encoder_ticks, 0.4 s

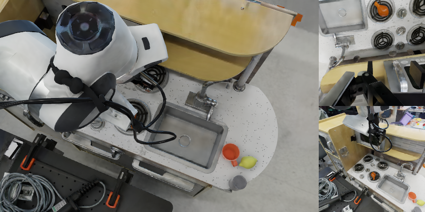R joints 0 -6 -9 -137 6 146 -10, 540 -75 423, 25 5 -97, 6 100 7, 60. Camera 286 -261 1081, 31 14 -94, 42 -91 0
2046,1976,1945,487,2120,3712,1938,60

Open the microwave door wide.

2073,2053,1966,509,2159,3851,1899,48
